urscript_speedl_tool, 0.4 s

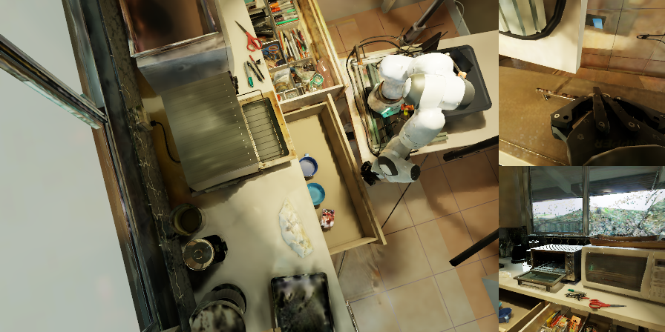R 576 1683 269, -38 91 14, 27 26 -93, 1. Camera 1773, 0 98 18, 100 0 0

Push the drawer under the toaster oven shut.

speedl(in_tool([-0.136, 0.000, 0.050, 0.00, -0.01, -0.01]), a=5)
rq_move(255)
